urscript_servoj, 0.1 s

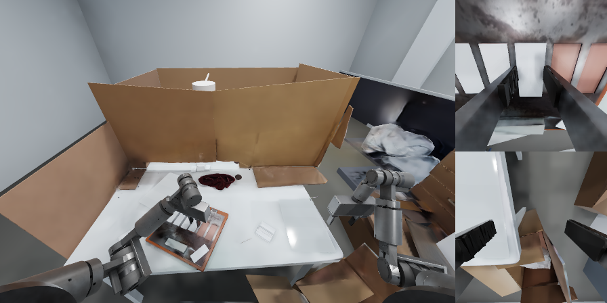R joints 120 -60 -69 -101 11 139 -7, 472 -536 58, -1 2 -100, -1 -100 -2, 96. L joints 49 97 -50 -80 -19 121 -39, 479 165 34, 0 0 -100, -37 -93 0, 33. Torso joints 0. Base. Camera 58 -2 767, 82 1 -58, 1 -100 0
servoj([2.0873, -1.0442, -1.2104, -1.7662, 0.1926, 2.4243, -0.1270]) # right
rq_move(1) # right
servoj([0.8497, 1.6871, -0.8755, -1.3981, -0.3352, 2.1185, -0.6798]) # left
rq_move(167) # left
set_torso([0.000])
set_base([0.000, 0.000, 0.0000])

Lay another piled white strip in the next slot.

servoj([0.8523, 1.6857, -0.8741, -1.3945, -0.3346, 2.1120, -0.6798]) # left
rq_move(186) # left
set_base([0.000, 0.000, -0.0001])
